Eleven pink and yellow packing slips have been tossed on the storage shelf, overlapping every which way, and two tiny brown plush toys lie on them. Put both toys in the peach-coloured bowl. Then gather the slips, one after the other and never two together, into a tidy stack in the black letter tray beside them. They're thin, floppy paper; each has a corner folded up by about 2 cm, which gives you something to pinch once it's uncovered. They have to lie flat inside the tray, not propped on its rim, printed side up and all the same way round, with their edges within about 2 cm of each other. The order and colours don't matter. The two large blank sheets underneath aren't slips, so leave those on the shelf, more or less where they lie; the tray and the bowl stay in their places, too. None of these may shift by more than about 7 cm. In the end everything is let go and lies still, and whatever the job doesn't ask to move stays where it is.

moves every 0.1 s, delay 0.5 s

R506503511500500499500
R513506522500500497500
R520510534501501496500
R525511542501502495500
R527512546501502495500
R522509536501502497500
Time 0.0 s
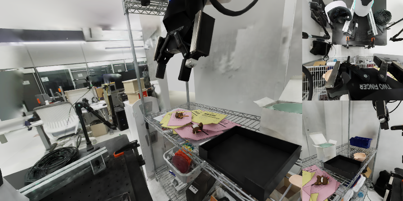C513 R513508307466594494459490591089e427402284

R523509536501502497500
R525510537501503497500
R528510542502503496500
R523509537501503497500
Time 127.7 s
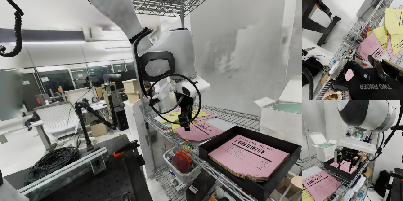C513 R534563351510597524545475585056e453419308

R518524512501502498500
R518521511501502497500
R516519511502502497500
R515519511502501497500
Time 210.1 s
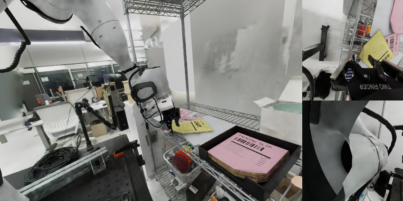C513 R525580379520597517574474562056e449434332

R508507505
R505505503
R503503502
hold
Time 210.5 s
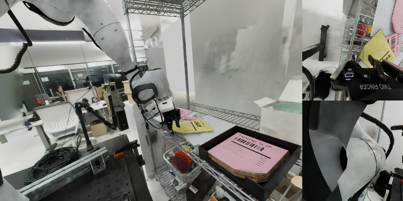C513 R525582380520596517574474562056e450436333

R498499501
R497498500
R497498499
R498498499
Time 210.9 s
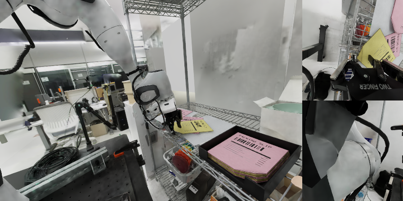C513 R527584381520596518574473562056e451437333

R498498499
R498498499
R498498499
R498498499
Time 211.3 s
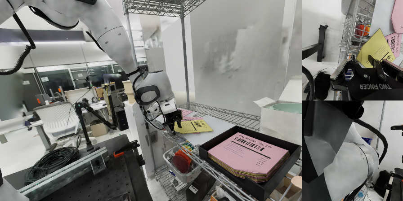C513 R527584381520596518574473562056e451438333

R498498499
R498498499
R498498499
R498498499
R499499498
R499499498
R499500498
R499500498
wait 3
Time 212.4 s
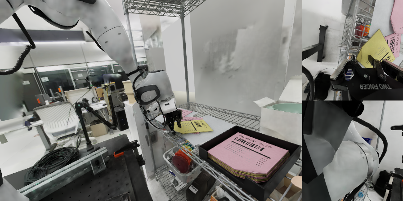C513 R527583381520596518574473562056e451437333

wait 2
R500500500500500500460
R500500500500500500460
R500500500500500500460
R500500500500500500460
R500499500500500500465
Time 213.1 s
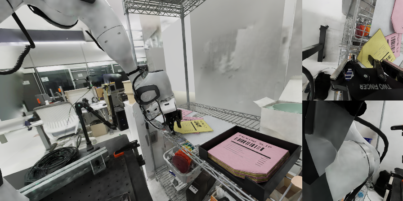C513 R527583381520596518574473562055e451437333

R500499500500500500474
R500499500500500500484
R499501500499500500493
R499502499
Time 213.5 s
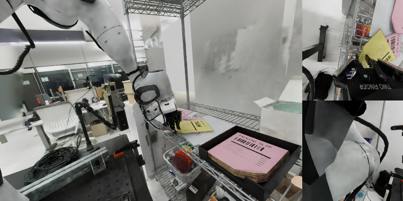C513 R527583381520596518574473562026e451437333

hold
hold
R502490501500500500497
R504479503500498500497
